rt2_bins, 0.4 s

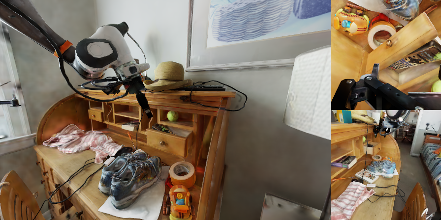R 656 -245 320, 33 -26 -91, 63 78 0, 87. Camera 316 -596 438, 77 60 -19, 62 -79 1

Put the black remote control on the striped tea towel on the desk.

0 131 128 122 119 119 129 2
